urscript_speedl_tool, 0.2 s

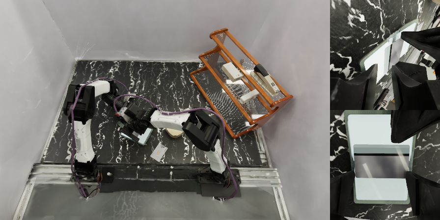R -139 905 402, -45 87 21, 43 1 90, 85. L -188 904 457, 71 62 -34, 58 -78 -22, 22. Camera 931, 1 86 51, 100 -1 0

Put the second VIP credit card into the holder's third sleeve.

speedl(in_tool([-0.013, 0.000, -0.007, -0.01, 0.00, -0.01]), a=5) # right
rq_move(0) # right
speedl(in_tool([0.001, 0.003, 0.001, 0.00, 0.00, 0.00]), a=5) # left
rq_move(195) # left
